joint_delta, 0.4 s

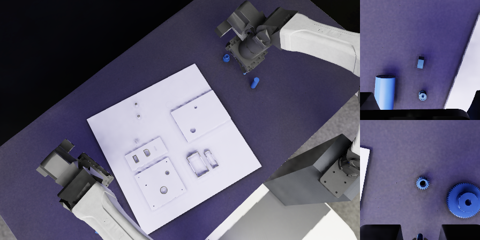R joints 3 116 90 -48 2 3, 405 -233 54, 27 -2 -96, -1 -100 2, 9. L joints 8 119 95 -46 0 0, 433 309 61, 34 5 -94, 14 -99 0, 40. Camera 236 198 880, 22 -20 -95, -68 -73 0

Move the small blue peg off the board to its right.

R491509448615482470491 L500500500500500500501
